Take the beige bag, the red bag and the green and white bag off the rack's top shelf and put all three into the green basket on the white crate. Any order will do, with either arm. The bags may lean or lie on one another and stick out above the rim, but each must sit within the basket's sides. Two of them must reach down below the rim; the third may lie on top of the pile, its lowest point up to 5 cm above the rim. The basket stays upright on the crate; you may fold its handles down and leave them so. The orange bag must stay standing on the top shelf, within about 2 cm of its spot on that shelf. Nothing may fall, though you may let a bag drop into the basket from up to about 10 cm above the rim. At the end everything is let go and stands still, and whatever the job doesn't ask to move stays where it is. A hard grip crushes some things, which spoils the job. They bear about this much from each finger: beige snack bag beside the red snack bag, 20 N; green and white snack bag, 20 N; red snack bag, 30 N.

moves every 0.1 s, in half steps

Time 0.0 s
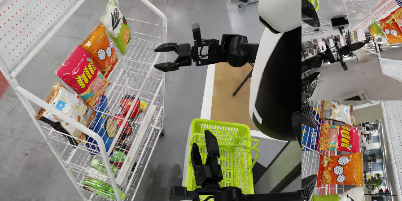C553 R498692450401516502503509600097e642658429 L540693365492492599524403494097e613668301

R481494490510492492500
R464488477519486486500
R439466462531476481500e461502611
R426464451537470473500e427506635
R416452445543464472500
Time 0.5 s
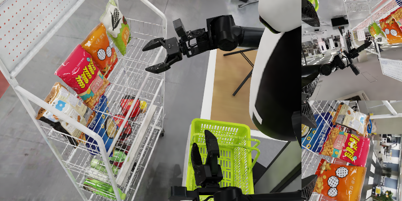C553 R486690443408538491484486598097e630659448 L540693365492492599524403494097e613668301

R414450443543464472500
R412448445542464475500
R412450445542466476500
R413454449542466475500
R412458452543466472500
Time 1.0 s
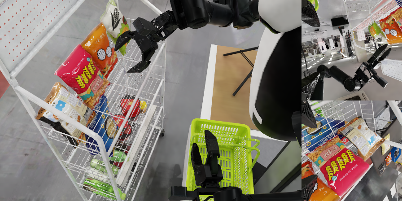C553 R465681429427566484449462577097e584651470 L540693365492492599524403494097e613668301

R413464468542468475500
R416474482540470475500
R418486508538474477500
R418492520536476478500
R422500529534480478500
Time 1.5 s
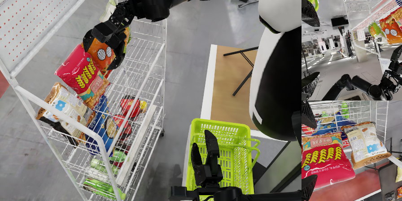C553 R445678426448585491422457547097e548623471 L540693365492492599524403494097e613668301

R422502536533480481500
R440504536526486486500
R456502532520492489500
R479504517511496494500
R492500508
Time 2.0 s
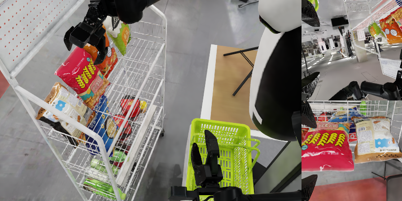C553 R434678431457590501414459531097e536611461 L540693365492492599524403494097e613668301

R501502504
hold
hold
R483514508496502491500
R465528516491504479500
R462532525494508481500
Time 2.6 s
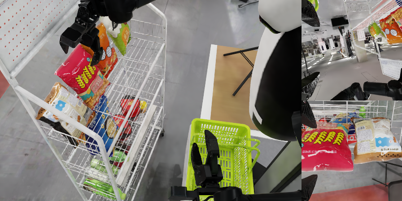C553 R430682432465594498411468533097e532610455 L540693365492492599524403494097e613668301

R468532530497508488500
R480540521499504494500
R485542516
R488544511
R489540506
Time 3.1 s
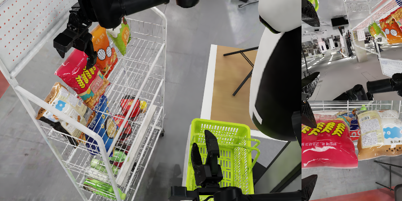C553 R425691435469595497411472535097e528612443 L540693365492492599524403494097e613668301

R497524505500502498493
R506510501498502500493
R506502499498500500486
R503502497500500500486
R503494497500500498486
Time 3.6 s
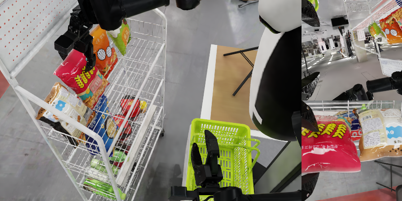C553 R425693436469595497411472536083e528613442 L540693365492492599524403494097e613668301

R507488496500500498486
R509484496500500498486
R512482497497500497486
R514482497497500497486
R514484497499500496486
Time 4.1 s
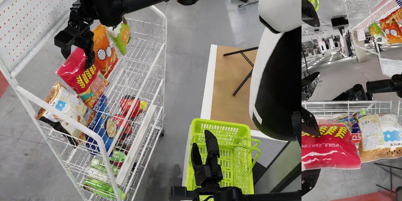C553 R428689435472596496410475536067e529611446 L540693365492492599524403494097e613668301

R515484493499500496486
R515484495499500496486
R517486494497500497486
R517486494497500497486
R521486493497500495486
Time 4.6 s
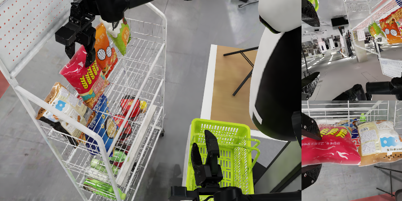C553 R432685434475597495409479536052e530609450 L540693365492492599524403494097e613668301

R523486491497500495486
R526486490499500494486
R528488488499500494486
R532490487497500495486
R536490486496500493486
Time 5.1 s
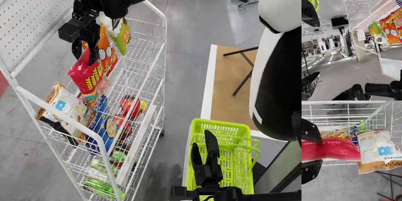C553 R439681431480598493408484537037e531608454 L540693365492492599524403494097e613668301

R540492485496500493486
R541496483496498493486
R545500482496498491486
R542502485496500491486
R536504486498500492486
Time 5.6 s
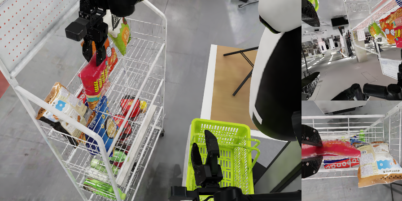C553 R448679428486599490408491537021e534607459 L540693365492492599524403494097e613668301

R523506491499500494487
R511504495499500496488
R508502500500500498492
R507498503500500500494
R503492503500500500495
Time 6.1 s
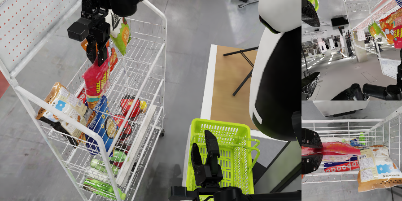C553 R451678427488599490407493537012e534606460 L540693365492492599524403494097e613668301

R500480502
R500470500
R498478500
R498492502
hold
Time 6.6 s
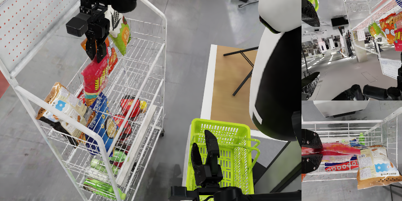C553 R451674427488599490407493537011e534604461 L540693365492492599524403494097e613668301

hold
R517490494
R532478489
R562468474498494502500
R586464463497490503500
R604474453497484505500
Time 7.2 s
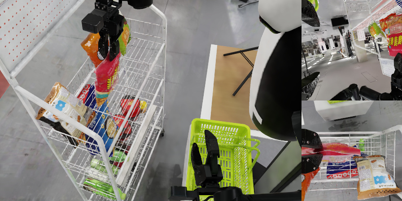C553 R465669422487599489406492534011e540603469 L540693365492492599524403494097e613668301

R616484448497480507500
R627498454495476507500
R632504459494470510500
R632516475494464511500
R628522488492458512500
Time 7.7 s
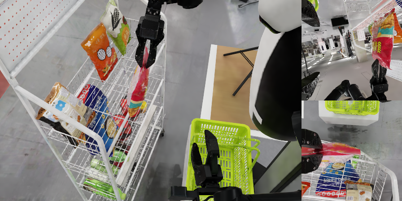C553 R497670414483597481402484509011e559607484 L540693365492492599524403494097e613668301

R629534509491452514500
R627540521489446517500
R632548533491442516500
R633550538491440516500
R642556543491440514500e664402501
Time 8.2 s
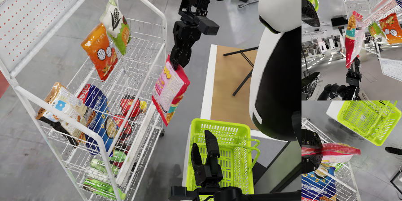C553 R526679420480591464413467464011e600598498 L540693365492492599524403494097e613668301

R649558545489436515500e632404485
R656562540489434515500e594420479
R661564532489434515500e561440480
R651560516490440510500e530464487
R625552501490450510500
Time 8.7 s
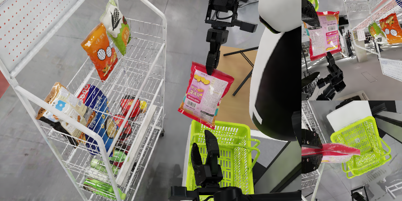C553 R560693426490585448452450428011e618584495 L540693365492492599524403494097e613668301

R609546484490452512500
R611548476492452512500
R586532471492464508500
R566520473493476504500
R532510485495488503500
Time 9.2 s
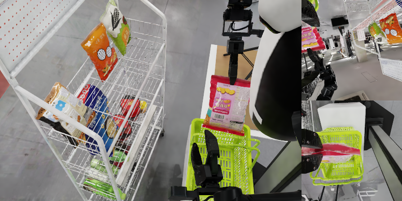C553 R581702422501582443482444419011e618584495 L540693365492492599524403494097e613668301

R512500489
R499498494
R499498496
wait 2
R497514486
R495532477
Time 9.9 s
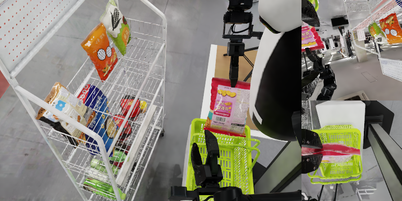C553 R581704420501581441483442420011e616588496 L540693365492492599524403494097e613668301

R494556462500498498500
R491572451500496498500
R490576447
R491578449500498498500
R491578451500496498500
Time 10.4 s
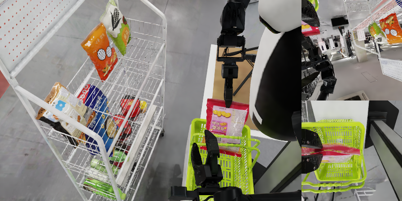C553 R578722407503581441485442420011e603608497 L540693365492492599524403494097e613668301

R491576451
R492574453500498500500
R494574452
R494572456
R493566460500498500500
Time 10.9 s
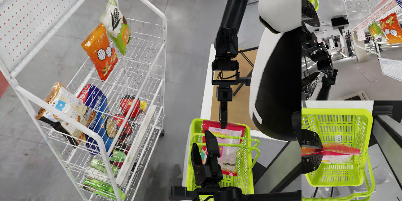C553 R575741394503580440486441420011e593629490 L540693365492492599524403494097e613668301

R494562462e488564466
R494560462e492562463
R494558462
R492558463
R494546473
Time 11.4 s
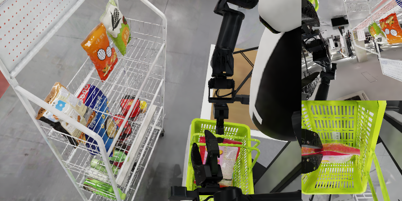C553 R573755383504580440487441420011e589643481 L540693365492492599524403494097e613668301

R500532482
R501518494
R502506498
hold
hold
hold
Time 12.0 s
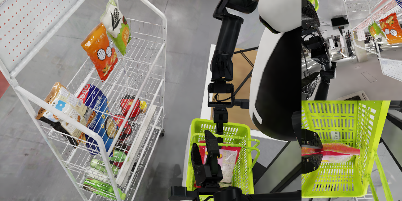C553 R573758382504580440487441420011e588645479 L540693365492492599524403494097e613668301

R500500500500500500530 L486498503492502512494
R500500500500500500530 L473494508485504524494
R500500500500500500524 L452486515476506540485
R500500500500500500509 L440486517468506552487e463508463
R498484511 L436482518467508556481e459506452
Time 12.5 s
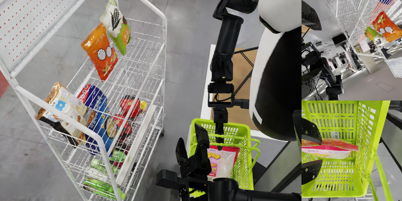C553 R573758382504580440487441420040e589644480 L529691367495511599553416512082e607670297

R499468523 L440482517466510552486
R499444543 L437482520465508555480
R497426554 L435480520465508557486
R501416561502500500512 L437480520465510555481e440498450
R503412561504500499512 L437480520465510555486e433494445
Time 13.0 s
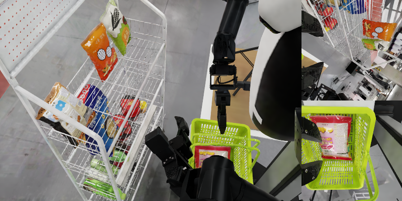C553 R575741395505581441486442420045e594629490 L512688371489540591586459529056e593670286

R508408564504500501522 L441480519467510554481
R510404565502500502517 L441482521467510554486
R515400566504500501524 L441482521467510554481
R513400567504500501517 L439480522467510554486
R513400567504498501524 L439482522466510552481
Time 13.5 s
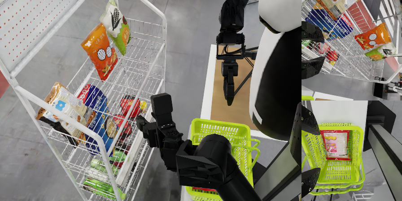C553 R579719410505582444485445418073e605605497 L497684375472555578596509528033e578668277

R511402569504498501518 L439480522466510552486
R508422554502500502518 L437480522464510553481
R503446540504500501511 L435484520464510553487
R502472520502500502506e509460494 L431488519467508544488
R497490507e496480499 L427492520469506535493
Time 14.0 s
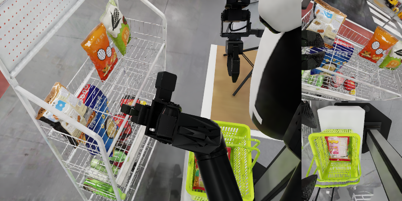C553 R581702423505584446486447417097e615585496 L477680380448560561580560509006e554660275

L417492522471506527500
L411496522474504520500
L402492521476502513500
L402496521477500507505
L398492520477500507505
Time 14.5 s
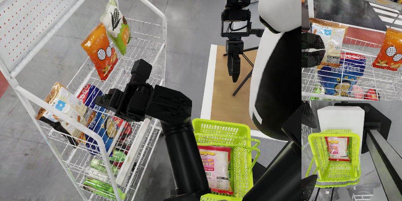C553 R581702423505584446486447416097e615584496 L453680385442566548572569492001e534651286

L400494522477500507500
L396492521477500509500
L394494521477500507500
L396494519477498507500
L398494518477498507500
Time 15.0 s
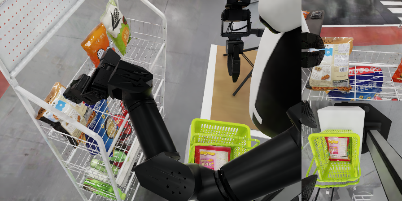C553 R581702423505584446486447416097e615584496 L427680390438571534567570477001e521640303

L421496515480500504500
L442494508486498503500
L472496504495500503500
L493498504
hold
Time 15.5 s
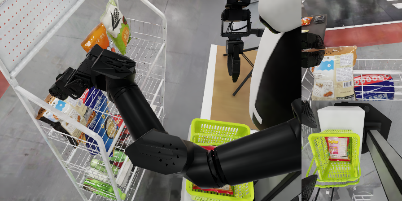C553 R581702423505584446486447416097e615584496 L417679392436571528566570472001e517633313

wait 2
L480518504
L459532511
L455536508
L457532509
L469534507
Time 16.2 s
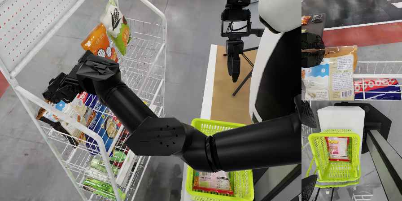C553 R581702423505584446486447416097e615584496 L408687395436571529565570471001e517631322

L479532507
L520526496498498490500
L556522484496498482500
L568522483496502482500e495514442
L570524483496502482500e496510446
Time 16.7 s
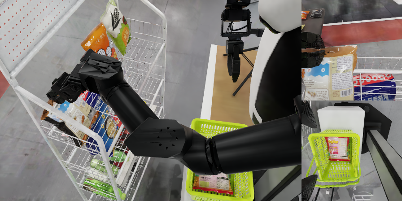C553 R581702423505584446486447416097e615584496 L414688394440575528570566471002e516631319

L571524480496502480500
L572524482498502480500
L574524482496502480500
L574524484496502482500
L572526484496502482500
